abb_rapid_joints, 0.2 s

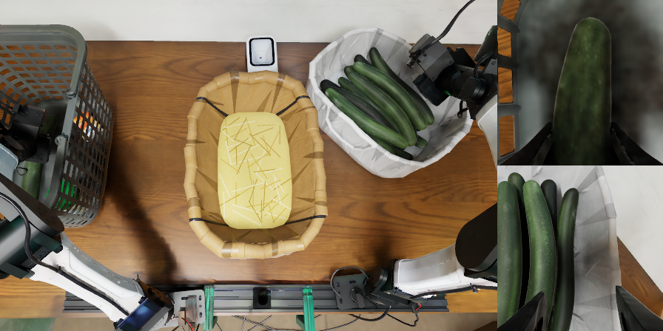R joints -23 99 80 -26 -15 -63, 462 -392 221, 73 -3 -68, 49 -67 56, 42. L joints 39 127 89 -18 13 51, 438 565 57, 56 17 -81, -17 -93 -32, 35. Camera 67 56 789, 33 -4 -94, -9 -100 2
T_ROB_R: MoveAbsJ [-23.0,99.0,79.9,-25.7,-14.8,-62.6], vmax, fine, tool0;
T_ROB_R: g_MoveTo 42.4;
T_ROB_L: MoveAbsJ [39.4,127.3,88.8,-18.0,13.3,50.7], vmax, fine, tool0;
T_ROB_L: g_MoveTo 34.5;

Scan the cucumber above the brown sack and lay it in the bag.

T_ROB_R: MoveAbsJ [-22.2,98.9,81.0,-28.5,-14.4,-61.3], vmax, fine, tool0;
T_ROB_R: g_MoveTo 41.9;
T_ROB_L: MoveAbsJ [39.3,125.4,90.6,-21.6,13.5,51.0], vmax, fine, tool0;
T_ROB_L: g_MoveTo 0.0;
